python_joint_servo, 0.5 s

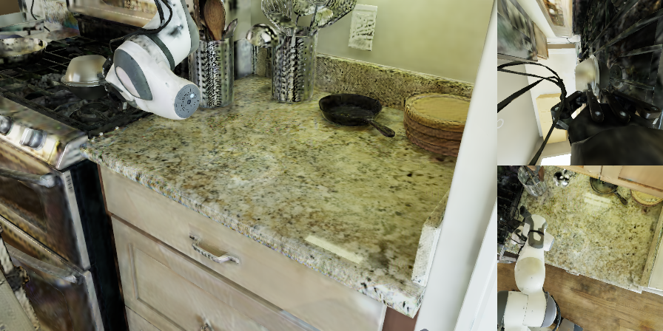R joints -1 43 25 -111 93 117 117, 513 447 97, -4 99 -12, -3 -12 -99, 15. Camera 57 -601 473, 58 65 -49, 75 -66 0
arm.servo_j([-0.020, 0.759, 0.434, -1.941, 1.621, 2.050, 2.035])
arm.gripper.move(0.015)

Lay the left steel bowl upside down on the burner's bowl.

arm.servo_j([-0.018, 0.796, 0.434, -1.921, 1.627, 2.051, 2.034])
arm.gripper.move(0.032)
